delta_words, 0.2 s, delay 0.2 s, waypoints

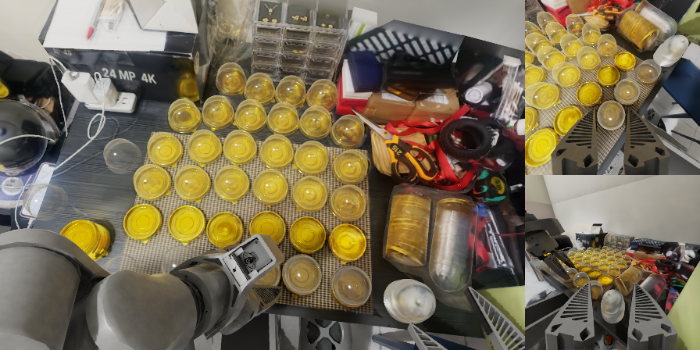R 265 500 -5, -42 38 82, 89 1 46, 92. L 8 577 61, 35 91 23, 56 -1 -83, 68. Camera 611, 2 93 38, 100 -2 0

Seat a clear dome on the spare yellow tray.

R right 0 tipaway 0 open 1 L left 1 up 9 near 1 tipaway 0 open 2
